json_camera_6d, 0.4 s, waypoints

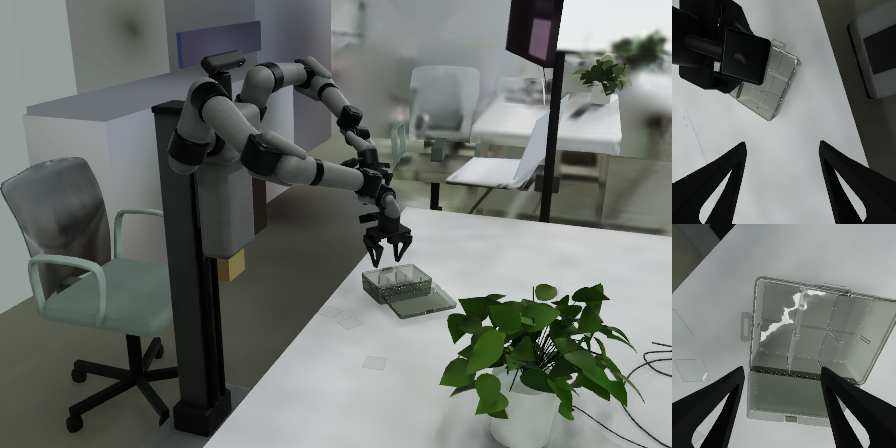R 133 96 1838, -3 92 39, 85 -19 50, 67. L 105 -71 1949, 13 98 -12, -70 18 70, 65. Camera 829, 0 -94 -34
{"right": {"position": [0.133, 0.096, 1.838], "rotation": [-0.532, -0.347, 0.772, 0.846, -0.187, 0.499], "gripper": 0.067}, "left": {"position": [0.105, -0.071, 1.949], "rotation": [-0.706, 0.007, -0.708, -0.696, 0.179, 0.696], "gripper": 0.065}}

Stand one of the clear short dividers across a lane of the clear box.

{"right": {"position": [-0.013, 0.150, 1.767], "rotation": [-0.799, -0.205, 0.565, 0.601, -0.277, 0.750], "gripper": 0.068}, "left": {"position": [0.105, -0.071, 1.949], "rotation": [-0.706, 0.007, -0.708, -0.696, 0.179, 0.696], "gripper": 0.065}}
